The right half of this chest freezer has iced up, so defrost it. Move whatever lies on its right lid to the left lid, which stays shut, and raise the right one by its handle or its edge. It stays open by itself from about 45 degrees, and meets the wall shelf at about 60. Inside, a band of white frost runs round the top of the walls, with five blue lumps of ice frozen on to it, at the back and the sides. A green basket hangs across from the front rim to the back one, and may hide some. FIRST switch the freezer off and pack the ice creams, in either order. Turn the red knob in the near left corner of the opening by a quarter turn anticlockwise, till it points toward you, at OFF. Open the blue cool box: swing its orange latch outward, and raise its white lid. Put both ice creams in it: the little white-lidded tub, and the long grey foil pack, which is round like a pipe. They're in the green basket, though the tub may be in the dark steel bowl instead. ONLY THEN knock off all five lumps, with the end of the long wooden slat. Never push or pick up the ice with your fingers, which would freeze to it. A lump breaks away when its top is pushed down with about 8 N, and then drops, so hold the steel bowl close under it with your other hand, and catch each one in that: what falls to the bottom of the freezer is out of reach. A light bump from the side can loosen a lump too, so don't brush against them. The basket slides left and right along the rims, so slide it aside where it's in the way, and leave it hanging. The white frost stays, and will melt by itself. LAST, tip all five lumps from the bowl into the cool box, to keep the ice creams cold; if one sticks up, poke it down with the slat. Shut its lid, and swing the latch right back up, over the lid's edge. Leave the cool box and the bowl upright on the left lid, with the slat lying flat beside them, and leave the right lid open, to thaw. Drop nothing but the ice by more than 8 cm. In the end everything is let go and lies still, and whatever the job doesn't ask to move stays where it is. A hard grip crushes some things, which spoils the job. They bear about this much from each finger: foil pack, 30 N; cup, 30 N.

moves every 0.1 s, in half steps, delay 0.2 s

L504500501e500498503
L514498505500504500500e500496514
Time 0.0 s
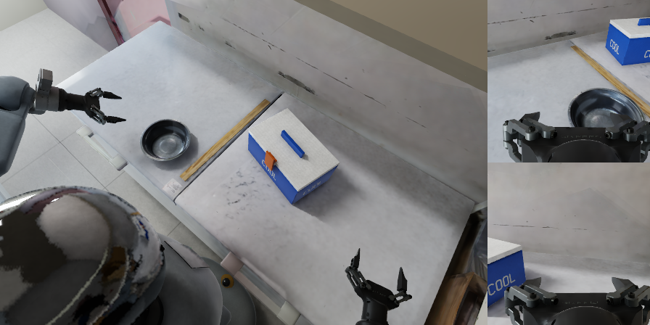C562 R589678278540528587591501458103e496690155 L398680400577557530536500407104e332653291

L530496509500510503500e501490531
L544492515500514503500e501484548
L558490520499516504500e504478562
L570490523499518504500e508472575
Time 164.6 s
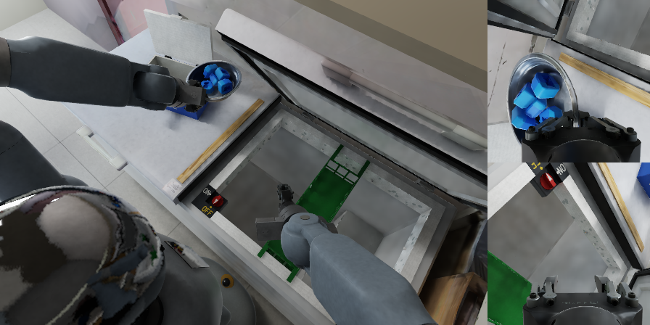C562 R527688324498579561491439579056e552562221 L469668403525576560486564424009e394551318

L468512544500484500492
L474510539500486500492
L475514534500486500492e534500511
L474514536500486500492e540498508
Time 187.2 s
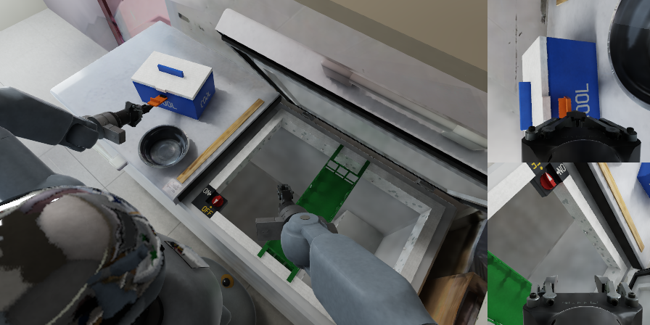C562 R527688324498579561491439579056e552562221 L415694419546546576478589460000e364575330

L515472542
L513476541
L512482537
L512486537
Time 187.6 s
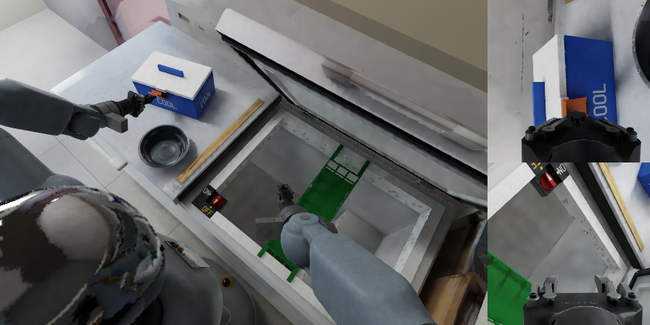C562 R527688324498579561491439579056e552562221 L418688425546546576478589460000e364573329

L508490527
L503494517
L485474475
L471450438
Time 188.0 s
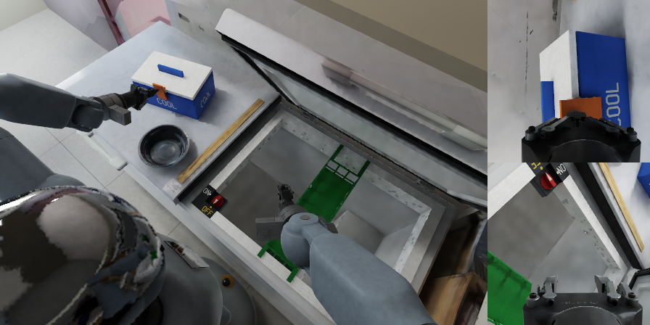C562 R527688324498579561491439579056e552562221 L420687430546545576478589461000e365571327

L456434427500498500540
L451432436500500500540
L468458467500500500540
L489488492500498500533
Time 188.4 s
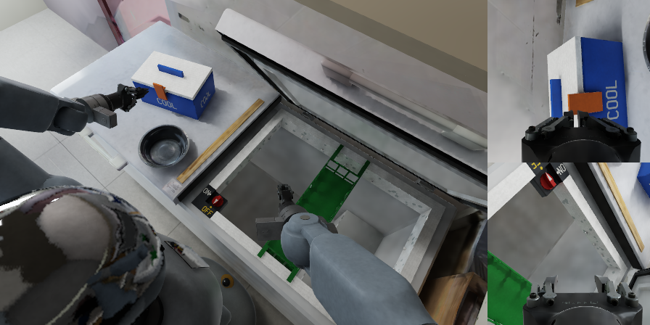C562 R527688324498579561491439579056e552562221 L412674418546545577477590462027e369563318

L501502499499500499520
L500502500500500500511
hold
hold
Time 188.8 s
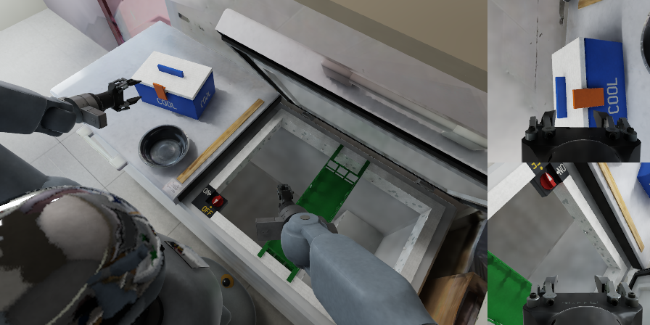C562 R527688324498579561491439579056e552562221 L410672416546544577478590461059e370559313

hold
hold
hold
hold
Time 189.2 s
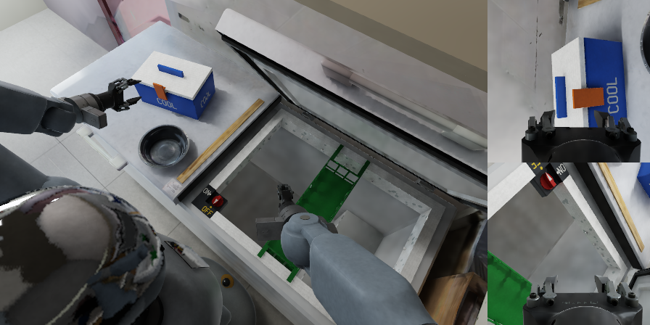C562 R527688324498579561491439579056e552562221 L410672417546544577478590461060e370559313

hold
hold
hold
hold
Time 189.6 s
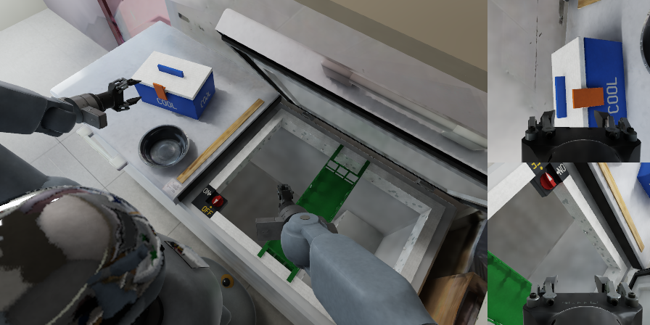C562 R527688324498579561491439579056e552562221 L410672417546544577478590461060e370559313

hold
hold
hold
hold
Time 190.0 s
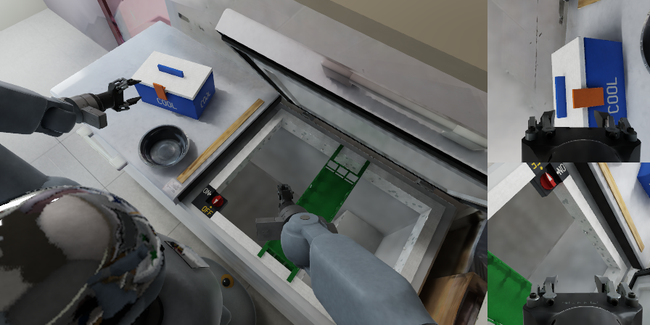C562 R527688324498579561491439579056e552562221 L410672417546544577478590462060e370559313

done
